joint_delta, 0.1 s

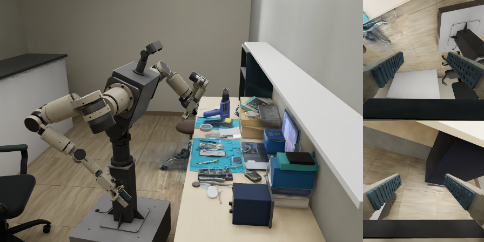R joints 46 -94 81 118 -54 -9 -151, 248 -456 -3, 71 0 -70, 22 -95 23, 76. L joints -150 -72 141 -122 -86 134 -88, 315 377 108, -48 11 -87, -16 -99 -3, 76. Base. Camera 775 -1616 853, -22 91 -34, 97 23 0

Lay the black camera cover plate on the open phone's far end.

B503491493
